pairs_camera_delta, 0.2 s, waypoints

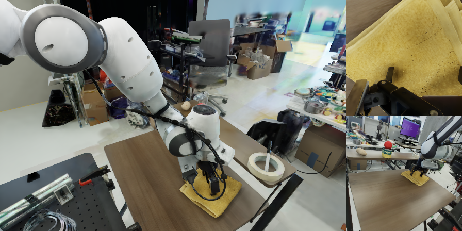R 138 267 774, 13 83 54, -19 -51 84, 89. Camera 649, 0 -85 -52

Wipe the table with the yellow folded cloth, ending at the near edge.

position x=-38 y=-29 z=+47 rotation rx=-0.2 ry=+1.2 rz=+0.9
